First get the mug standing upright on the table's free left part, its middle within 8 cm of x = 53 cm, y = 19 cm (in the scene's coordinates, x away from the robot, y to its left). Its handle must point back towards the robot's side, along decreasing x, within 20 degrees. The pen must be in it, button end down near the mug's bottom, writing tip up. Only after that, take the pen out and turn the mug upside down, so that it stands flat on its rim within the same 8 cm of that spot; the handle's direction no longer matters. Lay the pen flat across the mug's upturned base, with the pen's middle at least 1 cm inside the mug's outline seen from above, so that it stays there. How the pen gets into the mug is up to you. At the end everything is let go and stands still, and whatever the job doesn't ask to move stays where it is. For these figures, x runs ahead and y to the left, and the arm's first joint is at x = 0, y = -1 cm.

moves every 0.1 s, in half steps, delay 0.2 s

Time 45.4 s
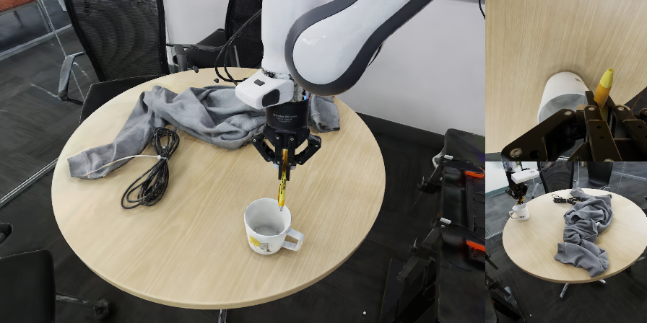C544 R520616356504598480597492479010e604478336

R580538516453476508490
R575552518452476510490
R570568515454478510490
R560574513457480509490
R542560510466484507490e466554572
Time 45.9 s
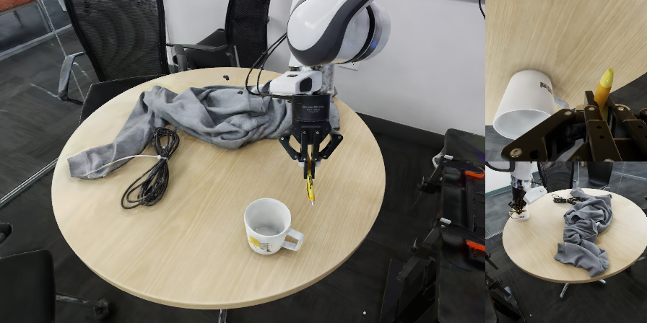C544 R534623362503588452600495496010e603480348

R524556504477488503490e471550561
R512546499485490500490
R509540495487492499490
R509536495490494498490
R511530496493496497490e492526534
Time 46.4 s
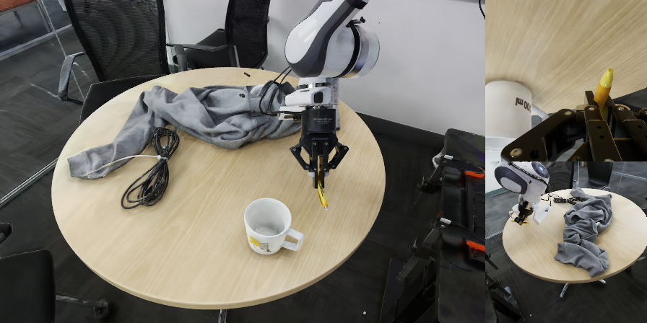C544 R540635364502579438600501504010e598489359

R512524497493496497490e497522536
R513522501495496496490
R518522510498494495490
R519526511500494496490
R520526509501492494490e503516532
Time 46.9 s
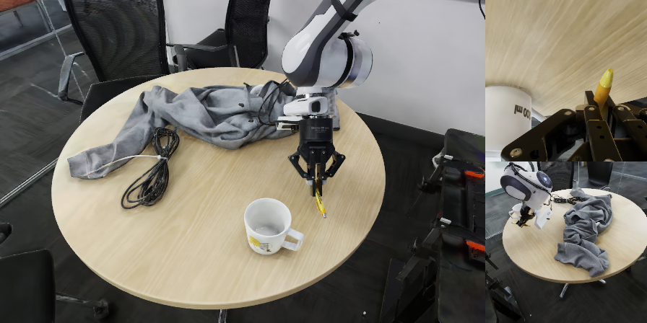C544 R540639363501575434600502504010e596493364

R519522506501494494490e505512528
R519516506502494495490
R520510509503496493490
R520508509503496493490
R519506506504494491490
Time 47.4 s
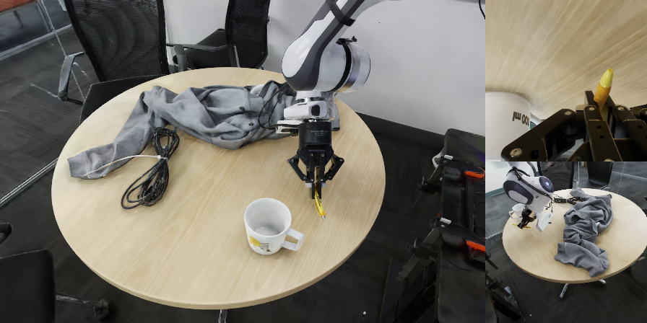C544 R540642363500574433600504504010e596495368

R520506504504494491490
R516506503503496493490
R510504502502500495490
R506502501
R504502500
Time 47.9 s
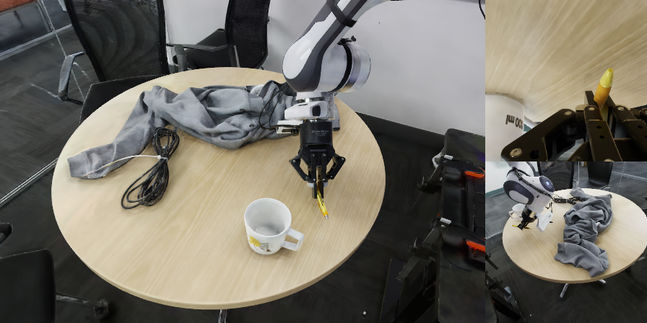C544 R542643364503575434600502507010e597495369

hold
hold
hold
R502514501
R503528499
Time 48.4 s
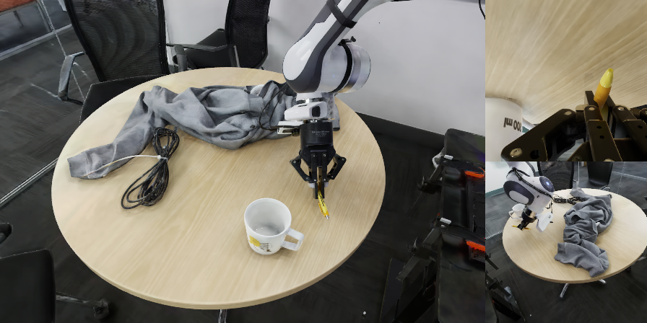C544 R542643364504575434600500507010e596495369

R501532498
R499530497e500524530
R494520499e502518529
R493510501
R493500506497500501518
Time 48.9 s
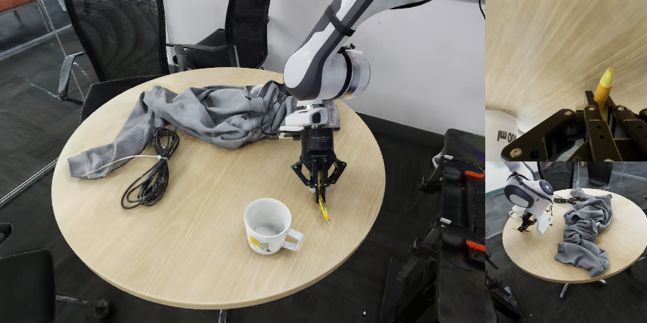C544 R543647363505576435600499507010e595497370

R493498506497500501518
R493496501497500501518
R494496499497500501509e515504526
R496496498e517504531
hold
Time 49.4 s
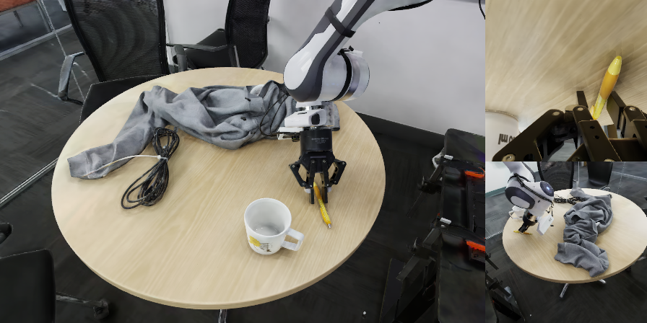C544 R543648364504576435600500507028e596498372

R499470502504502502500
R499440497509502500500
R500430485526500500500e543420456
R504424476540500502500e551400428
R513432464551498503504
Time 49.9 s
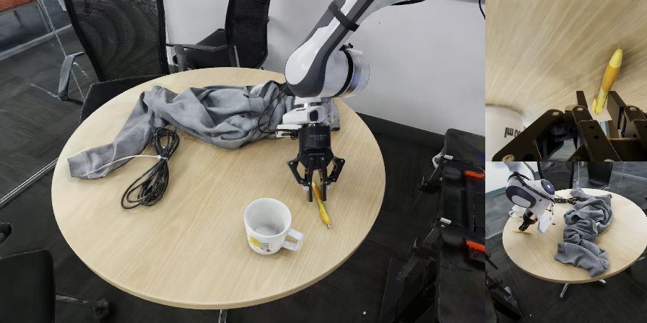C544 R541645364504576435600500506028e599497375

R524440460556498503500
R528450460558498502506
R529454463557500503500
R531456470557500503500
R530456476556500503500
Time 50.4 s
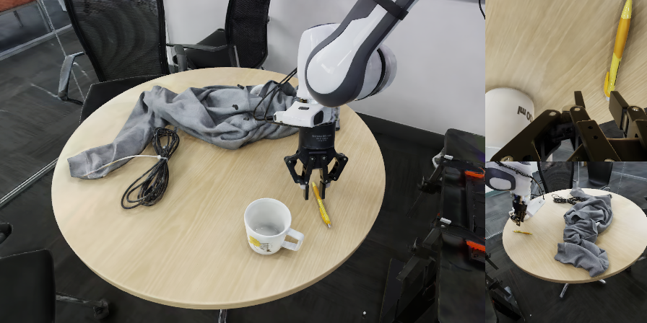C544 R537637358502592461600500507033e604484362

R527456479556502503500
R524456480555502504500
R521456477555502509506
R518456473552500510506
R515458470552500512506
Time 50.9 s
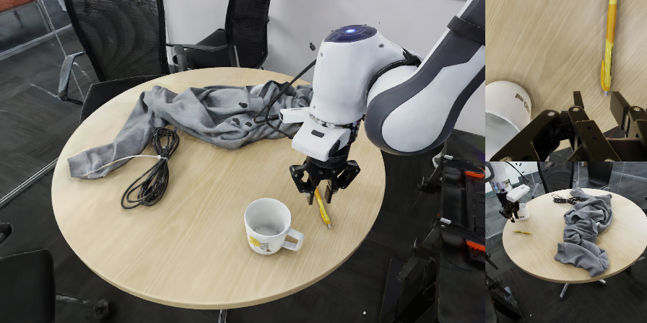C544 R538632353502600497600498508035e607477343

R514458469549498513500
R510460467548496515500
R510464467546496514500
R510466472547494512500
R508470473549492513500
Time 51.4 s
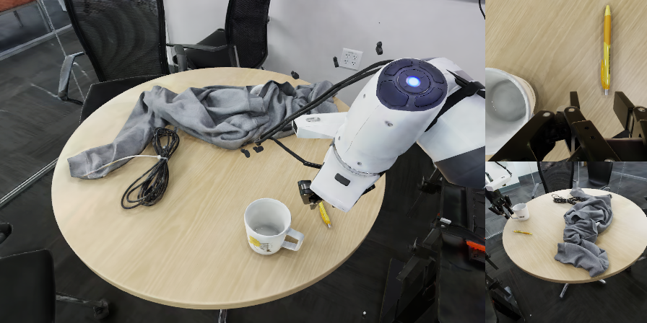C544 R538626346494595531599502513041e612474325

R502476475548488515500
R493480475550486515500e516514428
R489482475549482517505e512520427
R485484474547478518505
R486490472544474519500
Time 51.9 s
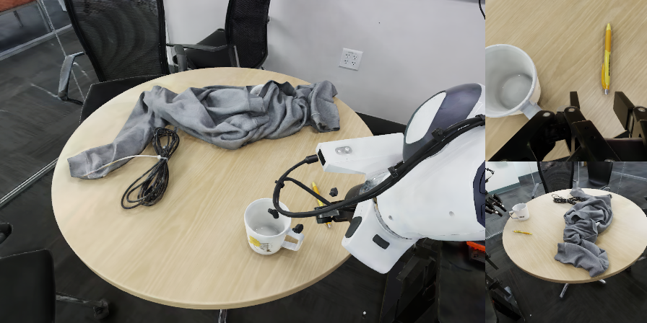C544 R539622338482581557597505523042e617475311

R487494470542472518500
R485498474542470518500
R484500478542468518500
R482504481540466518500
R480508485538464519500
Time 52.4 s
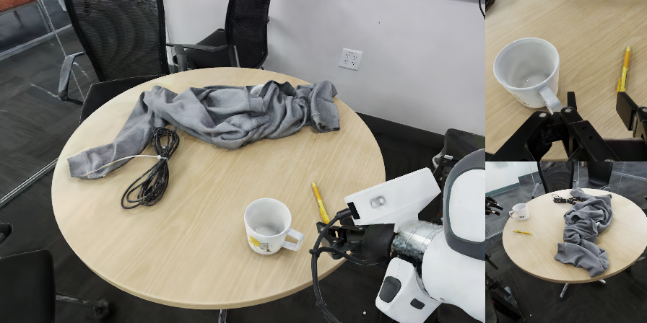C544 R537622331462561569590507543046e619480297

R477514492535464520500
R477520498534462522500
R476524505530462522500
R479524508526466520500
R481518509522472519500e506572441
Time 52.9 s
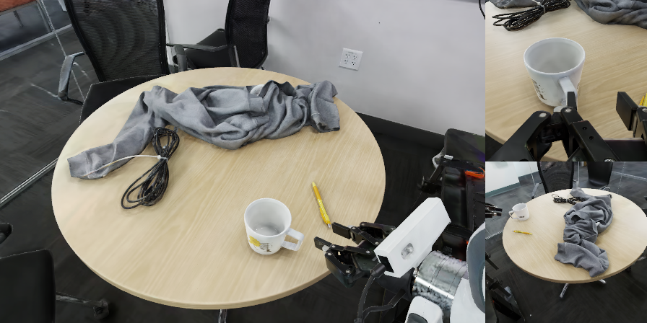C544 R535625328439542568576504565046e621490283

R483508508515482515500e503548462
R484502506511484514500
R482498505511486514500
R484498506513484515500
R487500505513484515500
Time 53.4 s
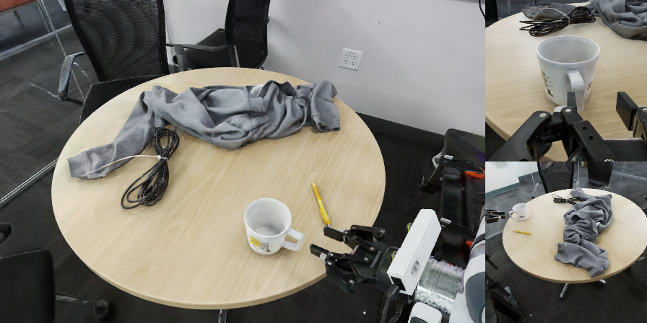C544 R533631329426530561564502577046e621502273

R489502506513484515500
R489498504510488511500
R490492502509492510500
R491486500505496509500
R493480501504498506500
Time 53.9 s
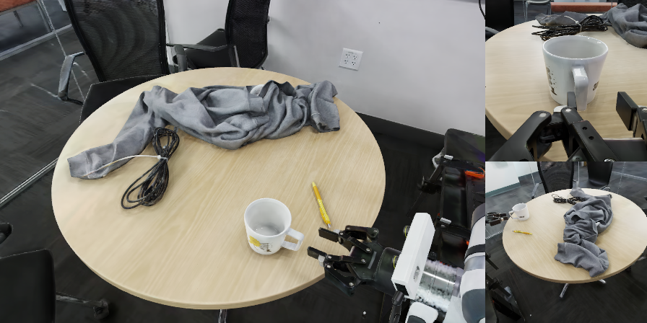C544 R532633330420523556557500582046e621509269

R495480502502500505500
R494478504502500505500
R497480503
R498484504
R500488504
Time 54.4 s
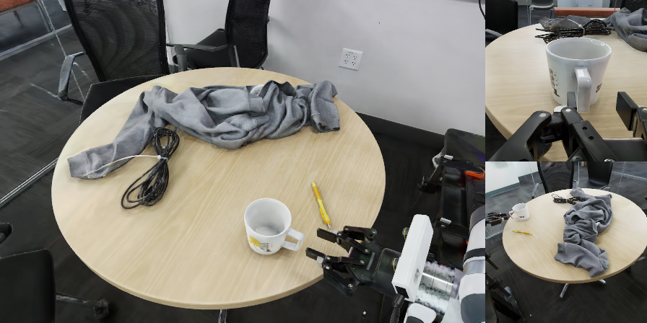C544 R531633330419520555556499583046e622511268

R503492503
R505494504
R505496502
R505498502
R504498502
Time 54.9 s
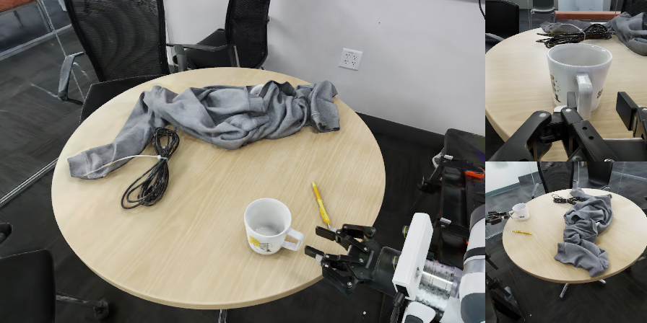C544 R530632330418519554555500583046e623511268

hold
hold
hold
hold
hold
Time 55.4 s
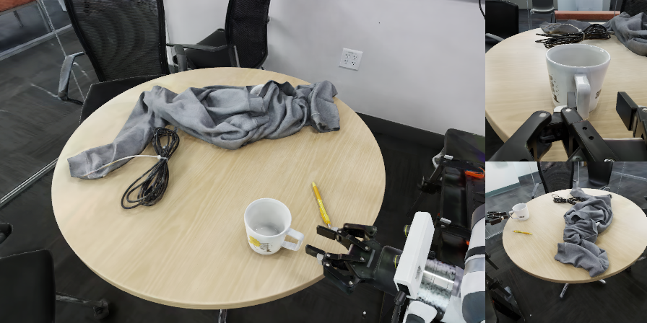C544 R530631330418519555556500583046e623511268

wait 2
R486520503
R471536502500498500500
R454546510
R444556519
R445556522
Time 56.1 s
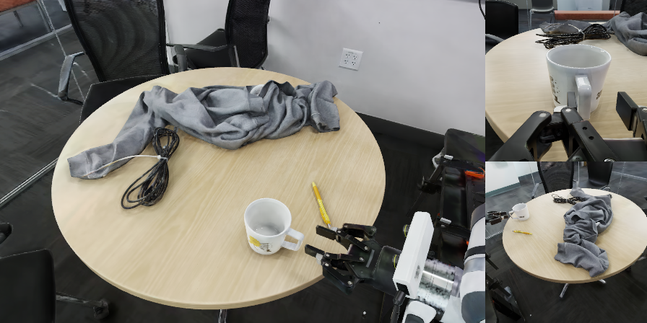C544 R530631330419519555556500583046e622510268

R449554521500494496500
R464546513499494497500
R476538505499494497500
R484532497499494497460
R488528493499494497460
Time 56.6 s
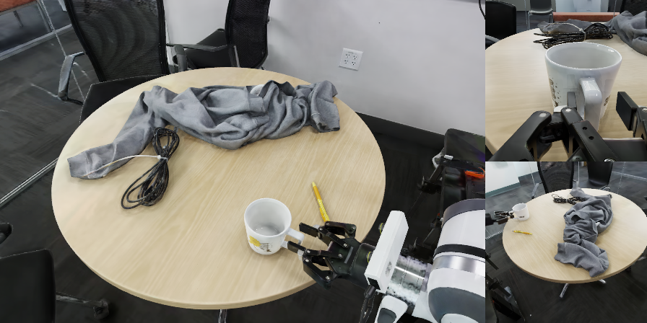C544 R522635334419518556557500582046e616516269

R490528493499494497460
R492528494499494497466
R493524497499496497476e489518500
R494520499499496497484e490512502
R496518498499498497484
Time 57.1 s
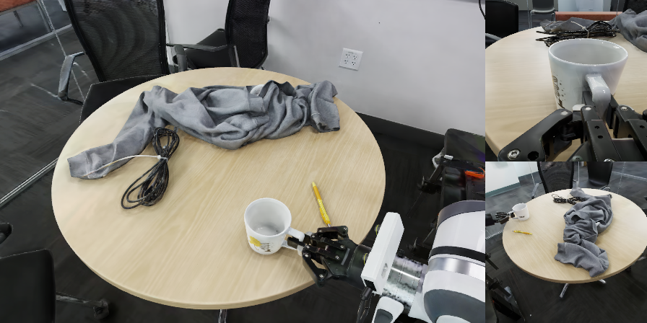C544 R521637334418518554555500583015e616518268

R498518499499498497484
R499518497
R501518498
R501518498
R501518498
R503508499498514495490
R504496500498526495490
R507486499500540496490
R510476498502548495490
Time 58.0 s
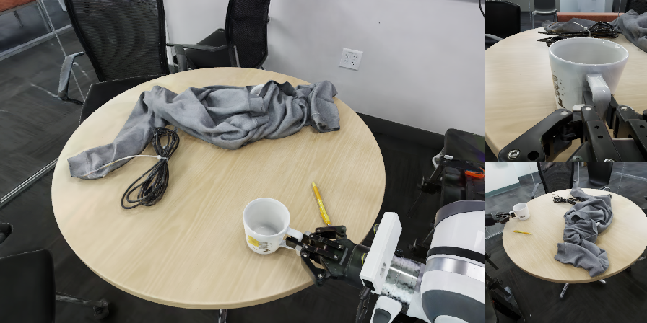C544 R521637334418518554555500584016e615519268

R513466495505550498490
R513456495509550500490
R514448493514550504490
R514442493517550505490
R515442491520548509490
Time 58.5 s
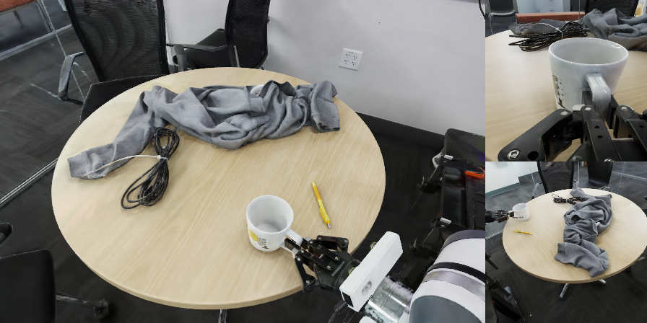C544 R520636332434517573575501567016e613518270

R514444489522548510490
R513456495498540545490
R513470499472530579490
R515478505454522609490e508512491
R518476510447518625490e515510487
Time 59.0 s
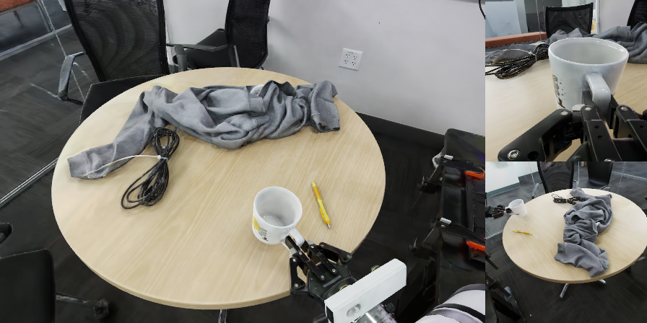C544 R520630329452508588588513547016e611519271

R516472509444518633490
R515468506442516636490
R513470501442514638490
R513474501440514637490
R513474501440512637490
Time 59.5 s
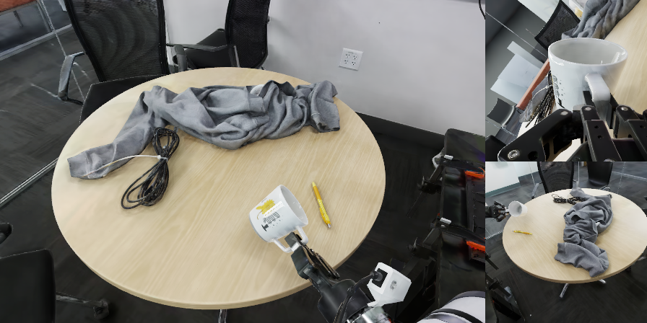C544 R521630330455507589550585519016e612522269

R514474504440512637490
R513474506440512637490e539516476
R515474506441512636490e539516476
R516476509439514635490
R514474508439514635490
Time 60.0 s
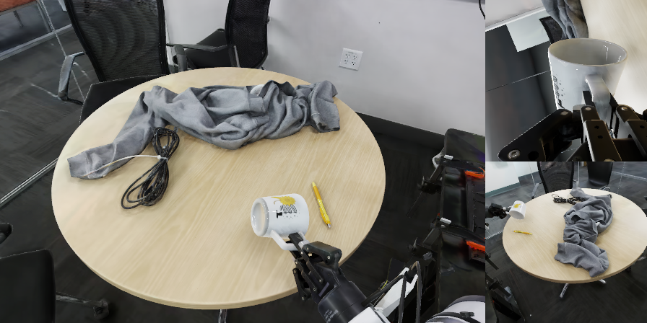C544 R520630329454506589465591476016e618527265

R514472508439512635490
R515472506441512636490
R517484501469518600490
R517496496497524562490
R512496497509522530490
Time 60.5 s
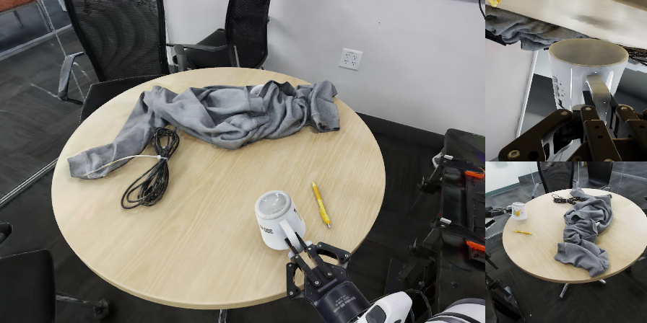C544 R520630330455506589414525455016e622531262

R510500493519524517490
R512504497521526511490e481574509
R515504496520528509490
R512500497518524504490
R513498495518524499490
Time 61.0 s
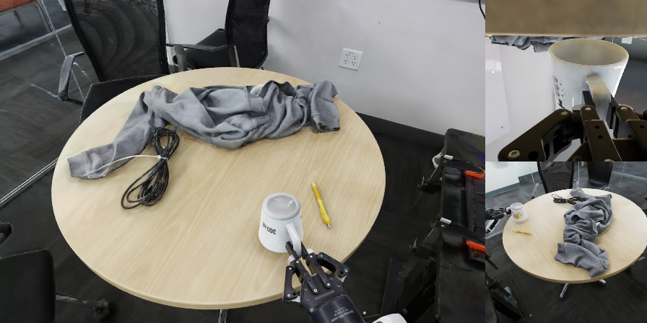C544 R521633328464496593407499464016e622544261

R516496494518524499490
R517496490520526500490
R518498488520526500490e459544528
R517496490517522496490e459532528
R516492494512520497490
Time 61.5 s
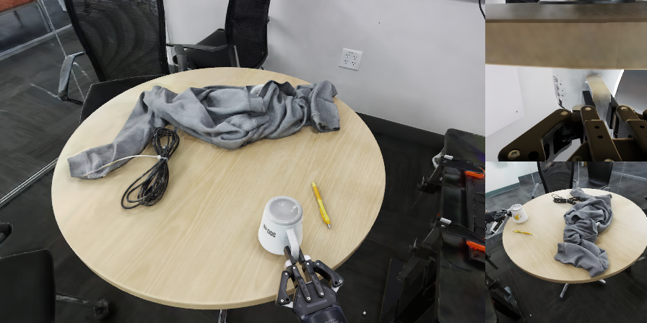C544 R521636328471486595404497470016e618554263

R511482494509514495490
R510472493509512495490
R512470492509510495490
R515468491510510493490
R514474493507508494490
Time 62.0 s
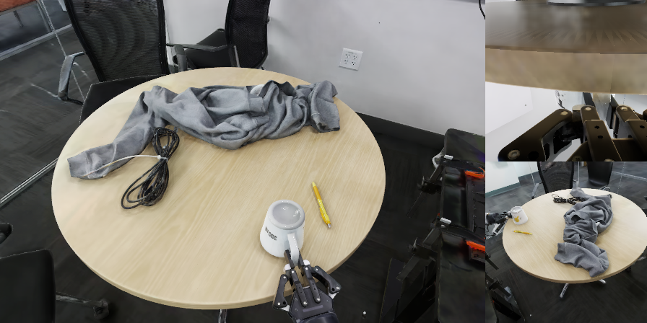C544 R521639328476484596403497476016e614558267

R510482498504506495490
R506488501
R505492502
R504496502
R504498502
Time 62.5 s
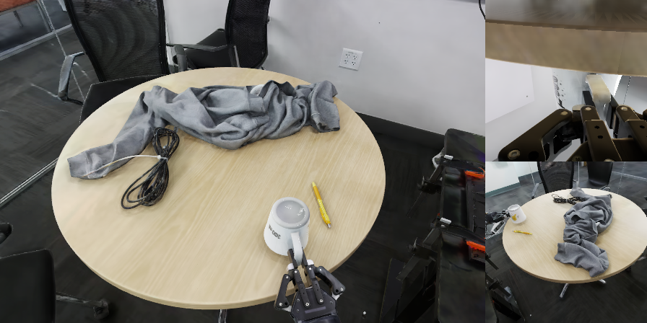C544 R522636326479480596402500479016e614558267

hold
R503498503
R503498503
hold
hold
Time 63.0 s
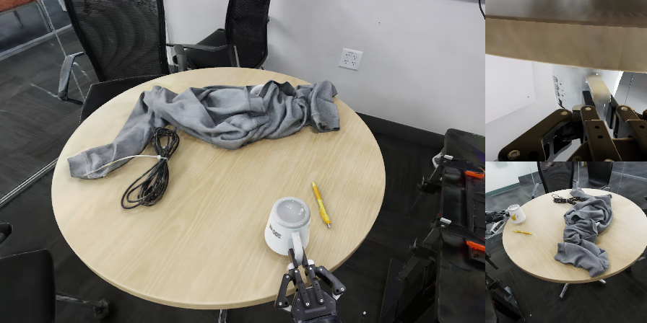C544 R523635326480481596402500479016e614557267

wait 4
R498508499
R498514499
R498514499
R496518498e482508512
R496522500e478510516
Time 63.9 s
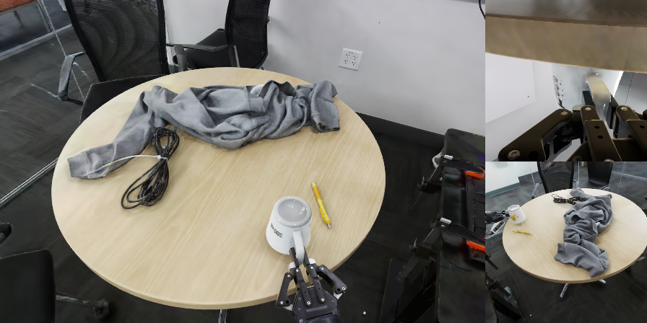C544 R523635327480481596402501480016e614557267

R496520500
R497518501
R498516499
R499512497
R499516497e477516518
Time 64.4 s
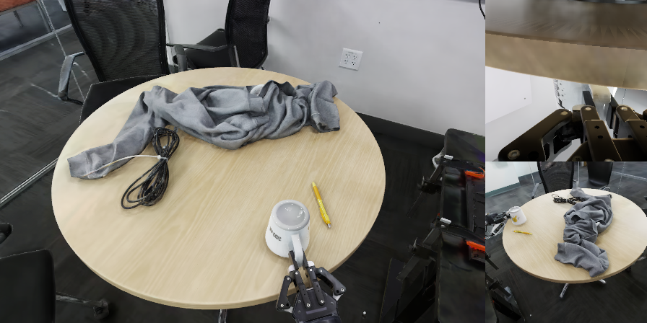C544 R523639327478482596402502478016e612557268

R498518499502502505490e476520520
R497518501502502505490
R497518503502504505490
R499524502
R500524500
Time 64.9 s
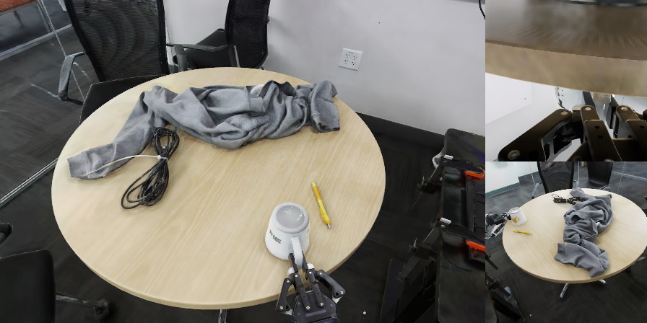C544 R523640327478481596402502478016e610558269

R500530500e482526521
R499536502e481530522
R501536503
R498540504
R500500500500500500490
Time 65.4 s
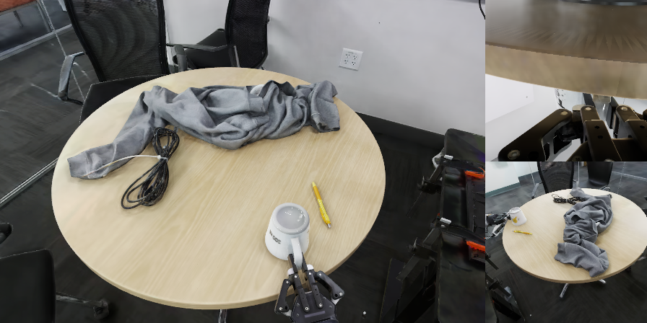C544 R523640326479480596402502479016e608558271

hold
hold
hold
R503502503500500500531
R503502503500500500531
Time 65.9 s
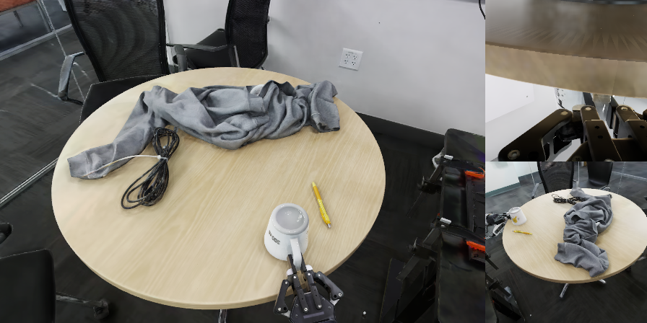C544 R522640326479480596402501479016e607558271

R503502503500500500530
R502504501500500500522
R508500471497500501512
R513496440496500500500
R514496443
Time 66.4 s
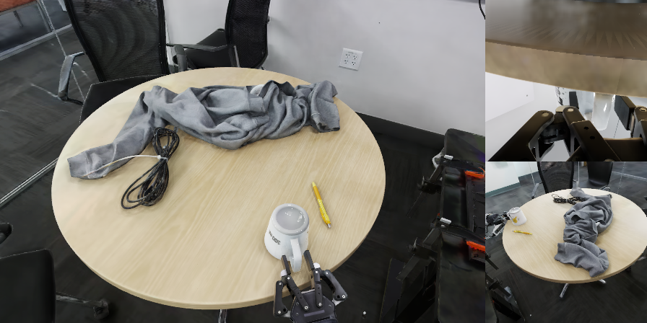C544 R523640326479480596402502479045e607557271

R516470444481502498500e505426485
R515446456467504494500e505368485
R514424469453506493500
R512410477445504491500
R519416495441504490495
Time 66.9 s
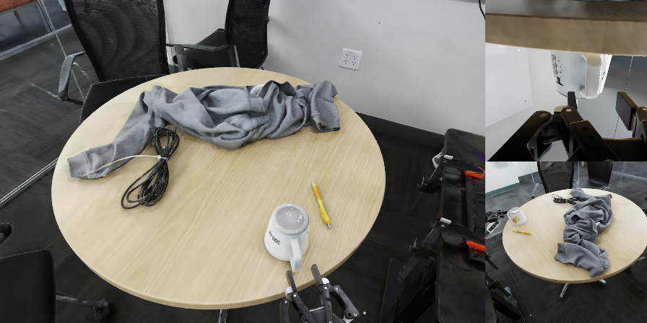C544 R524635316478487597403500477046e609549269

R526428509439504489495
R534450528442502488495
R534464541442502488500e524326565
R530480546452502490500e522366560
R525490542462502492500
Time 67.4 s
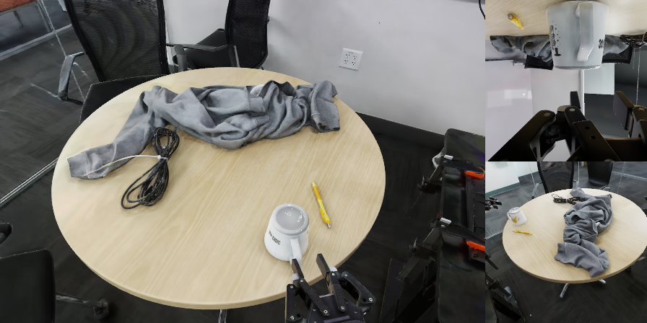C544 R524620314479520596402497479040e611516272

R519498530472500494500
R512502523476500494500
R506502522480500496500
R499500522480500496500
R496498520484500497500
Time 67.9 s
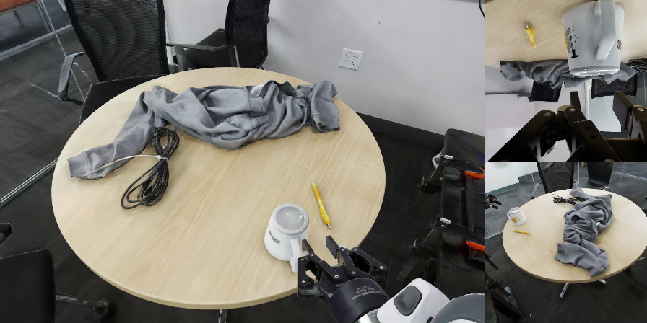C544 R529618320481538590402496481040e614499280

R492496514488500497500e506482511
R490496509492500499500e507490505
R489498504
R489500500
R490500498
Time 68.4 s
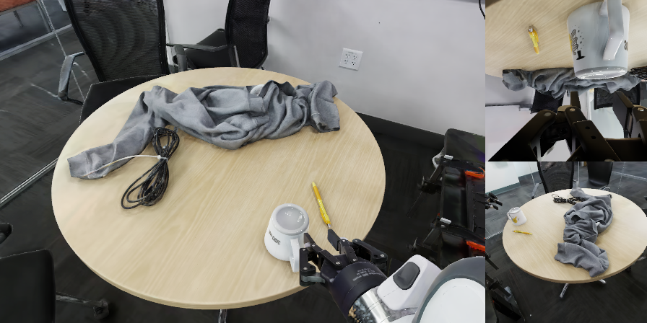C544 R530618323482545587402496482040e614494284

R489498500
R491498500
R496500500
hold
R501504498
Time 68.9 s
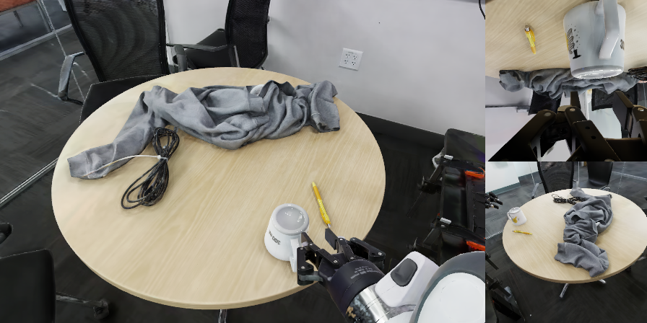C544 R529618323481546587402496481040e615494284

R501504498
hold
hold
hold
hold
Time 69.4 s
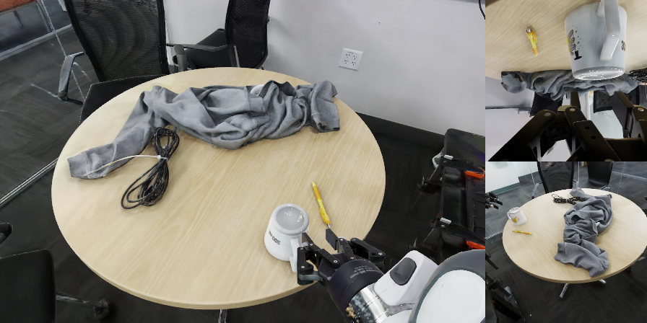C544 R529618323482547586402496482040e615493284

R504502521486500498500
R510504542469500495500
R520504563457502494500
R531498573449504491500
R538492573445504491500
R540490568443502490500
R542490564443500490496
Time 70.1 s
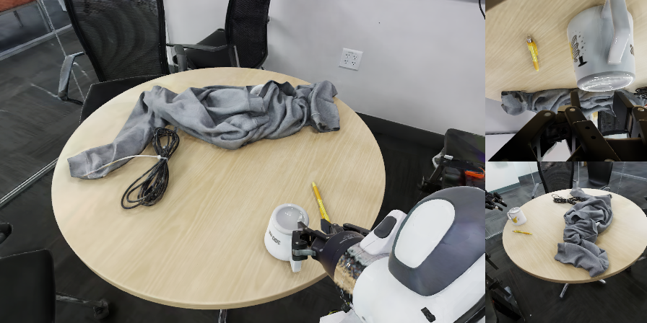C544 R529621332485563576401495484040e614488292

R543490560442500492500
R544494559444500493500
R545498557445502491500
R544510554445504491500
R541518551443504490500
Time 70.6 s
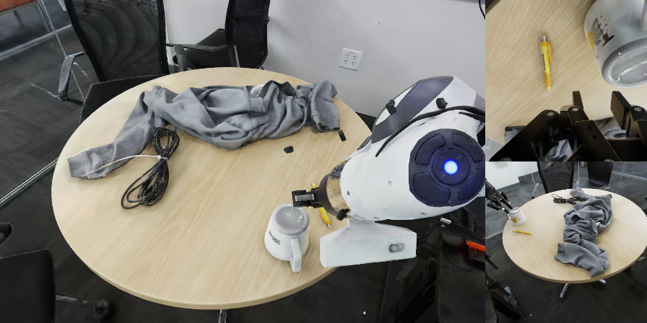C544 R533621346490585551401496488036e613476313

R538536547447502492500
R534546541451502492500
R528544530463500495500
R521544518469500495500
R514544508477500497500
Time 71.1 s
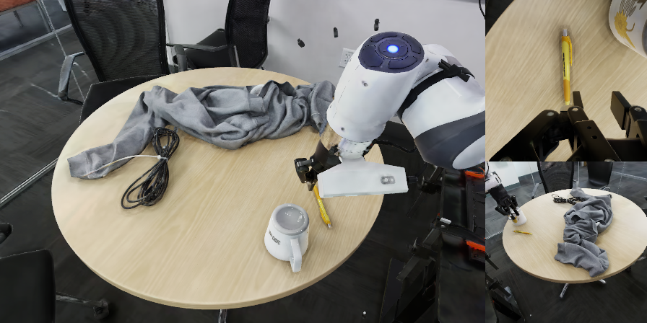C544 R539627359497598521400498492036e610474331

R512544503480500496500
R506542501485500495500
R502538501486500496500
R498532499490500498500
R498530499490500498500
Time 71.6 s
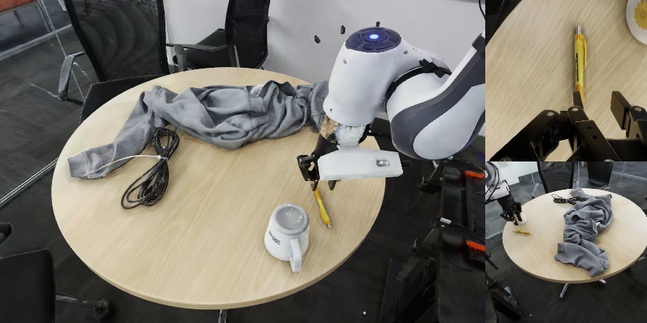C544 R542633363499600507400499493036e607476341

R498526499490500498500
R498526499490500498500
R498524499492500499500
R497520497494500499500
R495514491
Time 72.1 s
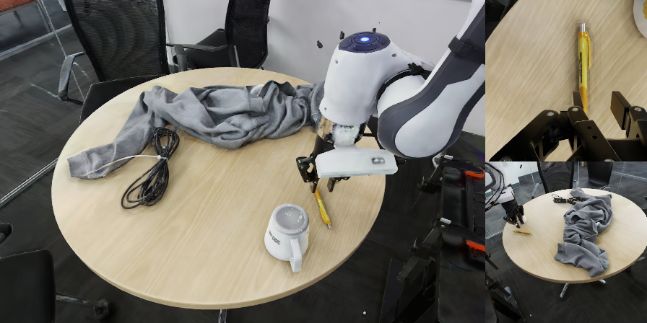C544 R543637365500600503400500493036e605478345

R494510489
R495508487
R496508489
R498508490
R497506492
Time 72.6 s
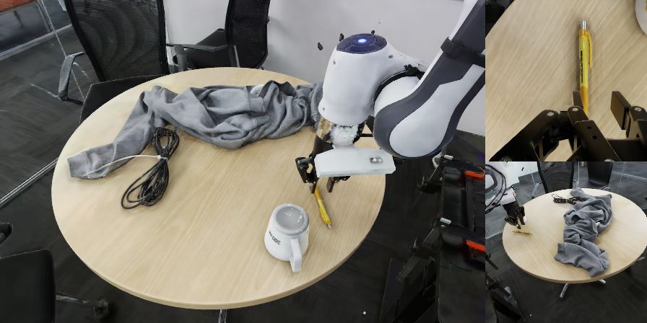C544 R543638366500600501400500493036e604479347

R497506497
R499502497
hold
hold
hold
